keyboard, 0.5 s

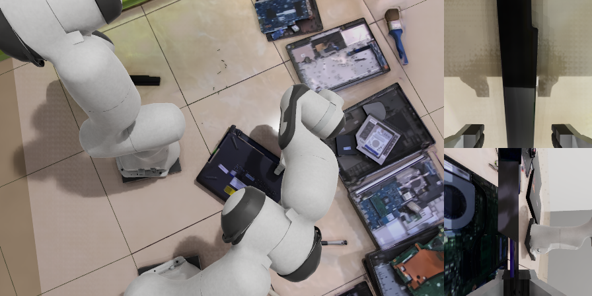R 178 1010 87, -54 37 -76, -21 -93 -30, 2. L -377 1074 426, 31 95 0, 1 0 100, 58. Camera 1123, 0 99 16, 100 0 0

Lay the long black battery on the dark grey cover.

R> d3 f13 k1 q1 j1 x2 L> d1 f26 w1 q1
